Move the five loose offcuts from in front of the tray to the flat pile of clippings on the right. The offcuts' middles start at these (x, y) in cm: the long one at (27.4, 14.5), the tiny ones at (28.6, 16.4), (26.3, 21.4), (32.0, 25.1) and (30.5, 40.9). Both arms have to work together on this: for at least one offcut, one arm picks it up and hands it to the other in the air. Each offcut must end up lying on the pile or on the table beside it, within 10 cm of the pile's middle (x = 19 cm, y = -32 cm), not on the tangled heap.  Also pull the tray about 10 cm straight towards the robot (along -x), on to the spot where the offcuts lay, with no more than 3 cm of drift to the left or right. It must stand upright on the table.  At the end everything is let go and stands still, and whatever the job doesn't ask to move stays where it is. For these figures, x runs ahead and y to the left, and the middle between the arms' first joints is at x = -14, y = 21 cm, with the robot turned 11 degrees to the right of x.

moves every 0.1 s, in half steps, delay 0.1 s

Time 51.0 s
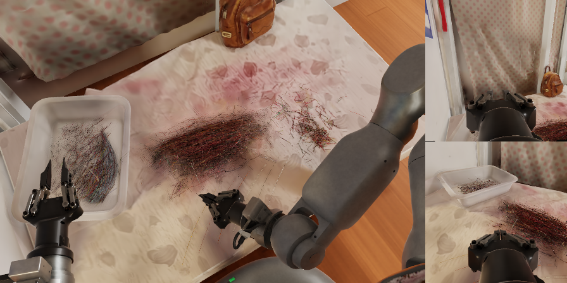C564 R496713322440561551561494579001e597625338 L425654315479518596598502520024e405629161

R622506568501526496499
R621504569502526499499
R619506569502524499499
R623508570501526498499
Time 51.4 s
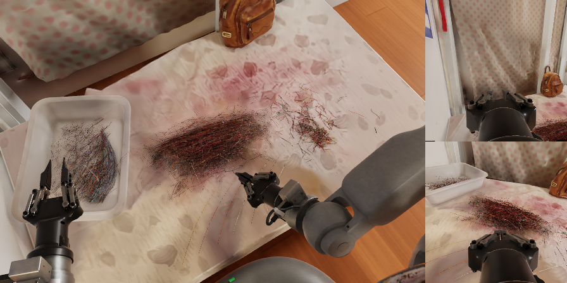C564 R519713336450561561573492568001e622622327 L425654315479518596598502520024e405629161

R623506570501526498499
R624504572503528497499e626512377
R626506575503528497499
R621510576502526501499
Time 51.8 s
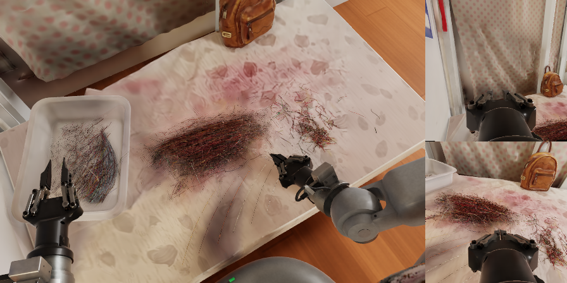C564 R543714349462561569583489555001e645622306 L425654315479518596598502520024e405629161

R621516576502526501499
R606536563502520499499
R585550552502514499499
R559558532501506498499
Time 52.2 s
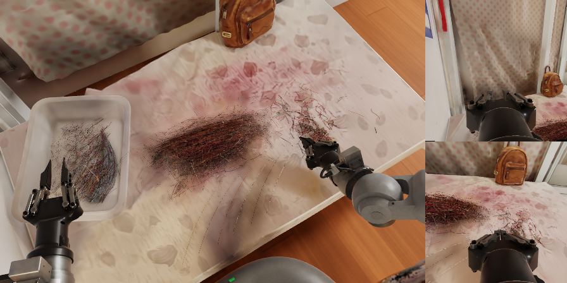C564 R561719361471560575589489544001e655625290 L425654315479518596598502520024e405629161

R540556520
R522542511
R515530506
R504516501
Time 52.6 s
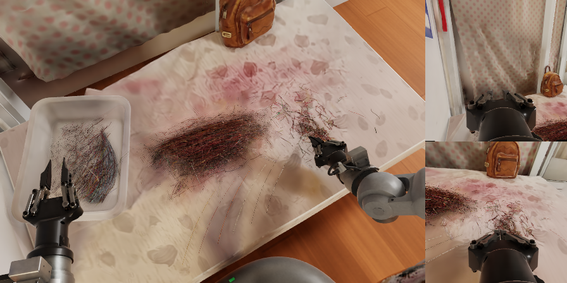C564 R568728366473560575590488542001e654624293 L425654315479518596598502520024e405629161

R501508498
R499504498
R499504498
R499502496
R499502496
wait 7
R500500500500502500519
R500502500500502500519
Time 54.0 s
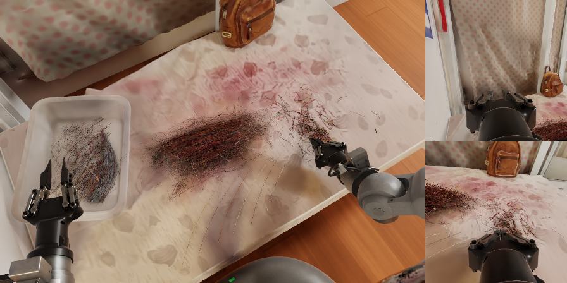C564 R569729365473560575590488542004e654624294 L425654315479518596598502520024e405629161

R498498501500500500515
R501492502
R494470498500498500500
R485452494501494498500
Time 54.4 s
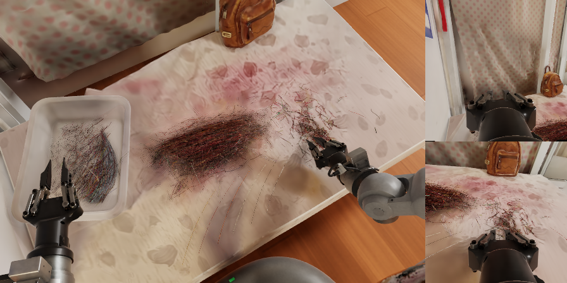C564 R568728364472561574589487544019e655625290 L425654315479518596598502520024e405629161

R470424487502490499500
R461404482502488499500
R436398470503484497500
R413402462504478495500
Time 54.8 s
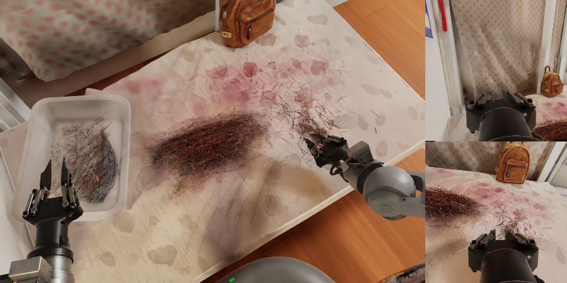C564 R562715360468563571584485551019e659627280 L425654315479518596598502520024e405629161

R388426448502472494500
R379448445502472492500
R370470438500470492507
R365482435500468492507
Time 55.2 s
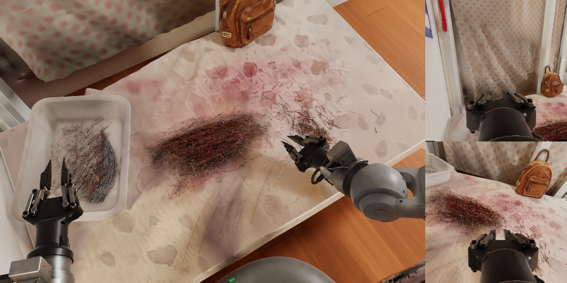C564 R539702349459565564572480567021e651624294 L425654315479518596598502520024e405629161

R366488433501468490507
R364488432501468490500
R363484434500468492505
R365486435501468490500
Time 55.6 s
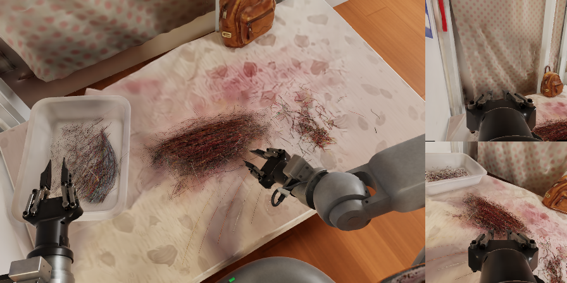C564 R513701336452569554556476580028e627616322 L425654315479518596598502520024e405629161

R366484437503468490505
R364484437502468492500
R368486438502470492505
R368486438502470492500
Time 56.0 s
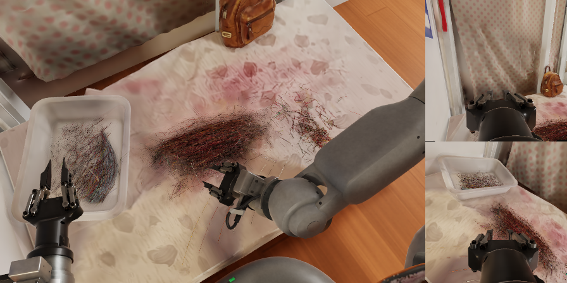C564 R488699324447573543536473589033e596611337 L425654315479518596598502520024e405629161

R366486437502470492505
R368484438502472492500
R368484440500472492505
R368486440500472492500
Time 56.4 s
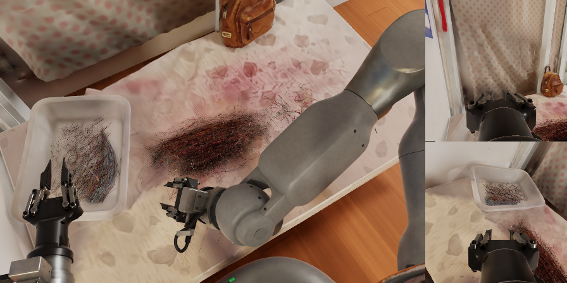C564 R463697310444577531514472595039e569607338 L425654315479518596598502520024e405629161

R367500450502476494500
R366514454502478494500e372476462
R392534476502486494500e394486464
R417546498503492497500
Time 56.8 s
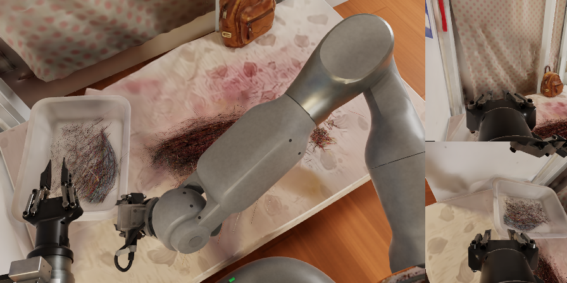C564 R438699302444580522498472596040e548605334 L425654315479518596598502520024e405629161

R450548508
R470536510
R484516506
R493506502e489494495
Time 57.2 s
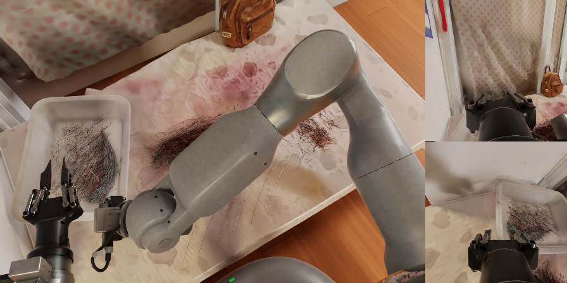C564 R431707303444580522497472596040e540607332 L425654315479518596598502520024e405629161

R496500499
hold
hold
hold
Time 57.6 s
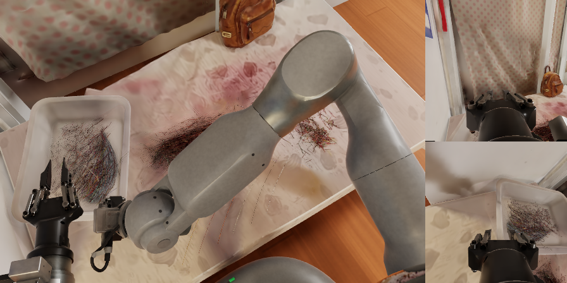C564 R430707303444580522497472596040e539608331 L425654315479518596598502520024e405629161

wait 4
R490514505
R480526511
R472542510
R467548513
R474538509
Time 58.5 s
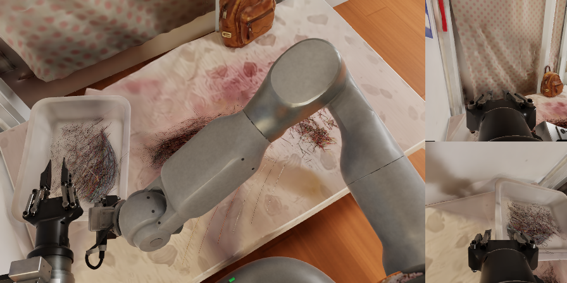C564 R426712305444580522497471596040e536610330 L425654315479518596598502520024e405629161

R483524508
R491510502500500500467
R498506499500500500467e503518503
R501502498500500500477e505516504
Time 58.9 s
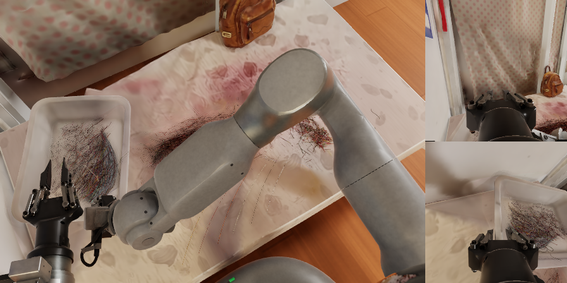C564 R423717307444580522497471596025e533614329 L425654315479518596598502520024e405629161

R500500500500500500489
R502502501500500500489
R502502501500500500489
R505498497
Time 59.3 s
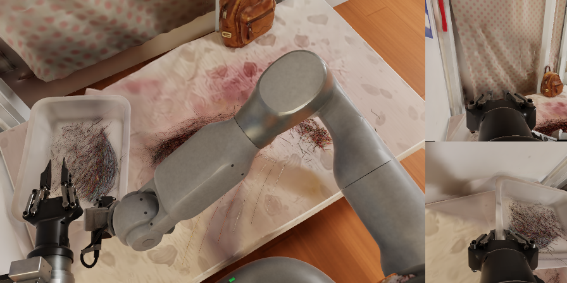C564 R423717306444580523497471596019e534615330 L425654315479518596598502520024e405629161

R508494494
R514496488500496500490
R520496483500494500490
R530496478500492500490
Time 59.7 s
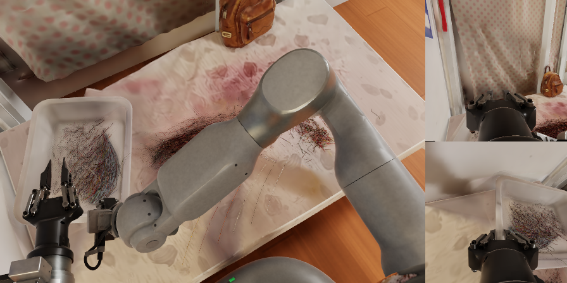C564 R426716304444580521495471596019e535615330 L425654315479518596598502520024e405629161

R535496473499490502490
R538498472499490502490
R538498470500490500490
R539498468500490500490
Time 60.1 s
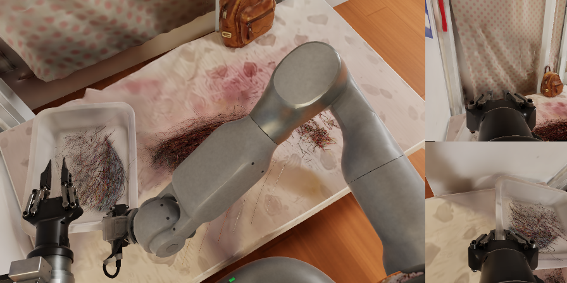C564 R432716300442580518490471595019e539613332 L425654315479518596598502520024e405629161

R538498470500490500490
R540498472500490500490
R540498472500490500490
R535498475500492500490
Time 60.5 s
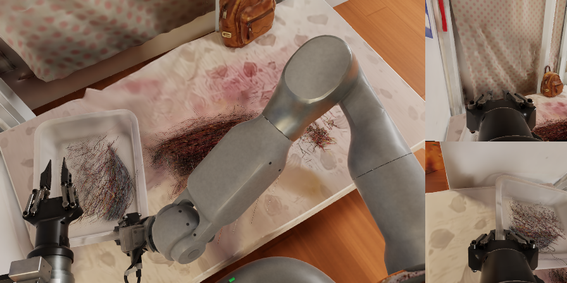C564 R441716293441580513483471594019e543612334 L425654315479518596598502520024e405629161

R528498477500492500490
R517502484
R511504491
R506502495
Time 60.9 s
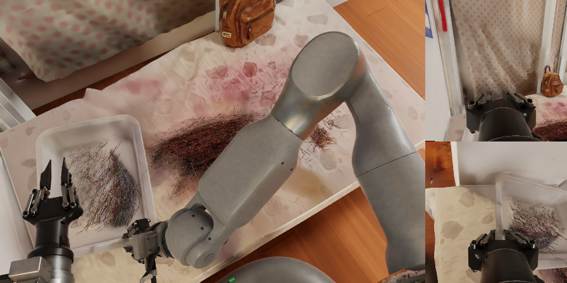C564 R444717290441580512479471594019e545611334 L425654315479518596598502520024e405629161

R503502497
hold
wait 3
R501500496500500500526
R501500498500500500526
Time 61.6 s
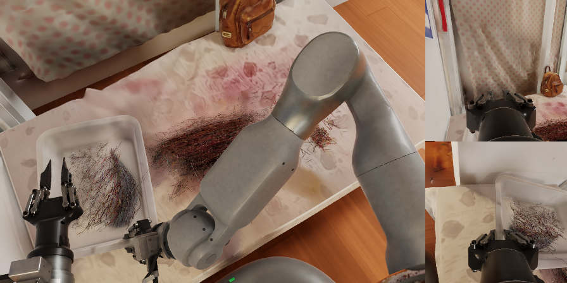C564 R445717290441580512479471594023e545611335 L425654315479518596598502520024e405629161

R502496499500498500520
R504492499500498500505
R515478500
R524466497
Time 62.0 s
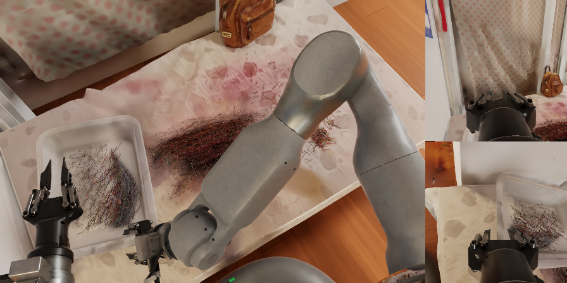C564 R446715289441580511479472594043e547609335 L425654315479518596598502520024e405629161

R535450496
R542442494
R535448496
R526460495
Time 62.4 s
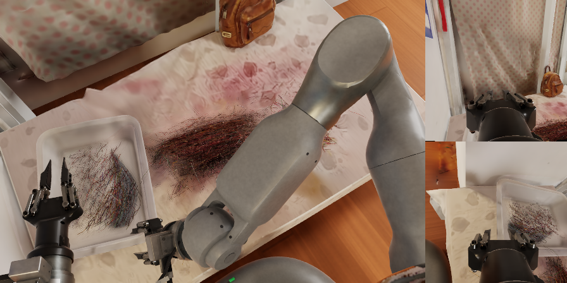C564 R454706288441580511479472594043e553603335 L425654315479518596598502520024e405629161

R513478500e506468493
R504492501e496478493
hold
hold
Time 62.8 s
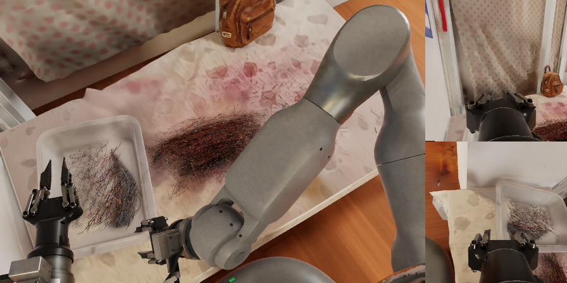C564 R455703288441580511479471593043e555599335 L425654315479518596598502520024e405629161

hold
hold
hold
hold
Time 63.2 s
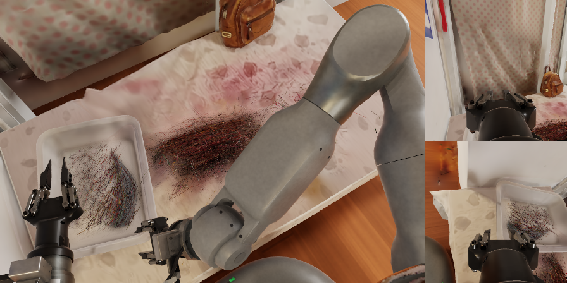C564 R455703288441580511479471593043e555599335 L425654315479518596598502520024e405629161

hold
hold
hold
hold
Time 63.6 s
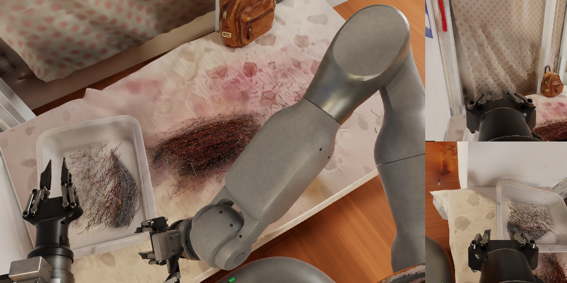C564 R455703288441580511479471593043e555599335 L425654315479518596598502520024e405629161

hold
hold
hold
hold
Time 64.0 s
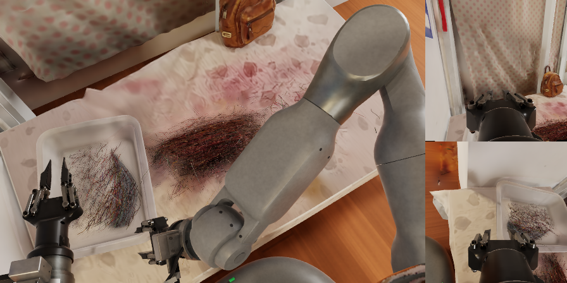C564 R455703288441580511479471593043e555599335 L425654315479518596598502520024e405629161

done
